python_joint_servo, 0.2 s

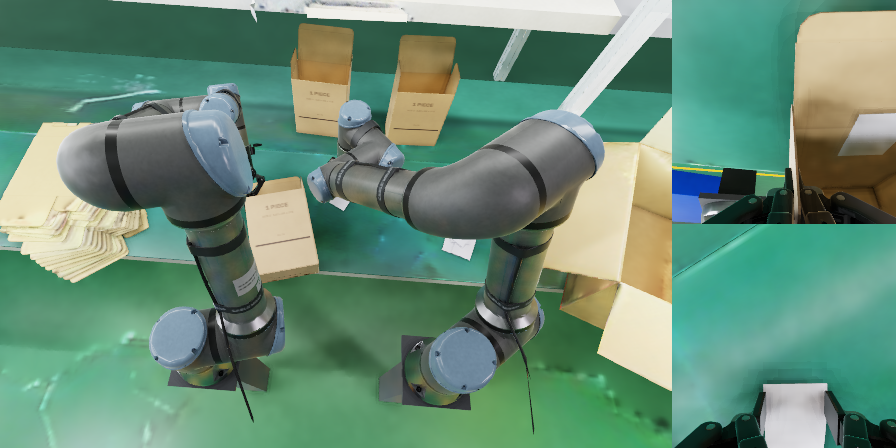R joints -50 -112 -111 -47 90 69, 505 -38 23, 0 -1 -100, -50 -87 1, 52. L joints -75 -109 -106 -95 90 -1, 383 242 71, -62 -17 -76, 26 -97 0, 3. Camera -120 -22 955, 47 1 -88, 7 -100 2
right.servo_j([-0.877, -1.956, -1.938, -0.826, 1.571, 1.206])
right.gripper.move(0.052)
left.servo_j([-1.315, -1.907, -1.856, -1.657, 1.569, -0.010])
left.gripper.move(0.003)

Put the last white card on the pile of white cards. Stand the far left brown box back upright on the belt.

right.servo_j([-0.937, -1.822, -2.002, -0.892, 1.570, 1.148])
right.gripper.move(0.046)
left.servo_j([-1.275, -1.660, -1.876, -1.541, 1.590, 0.041])
left.gripper.move(0.000)
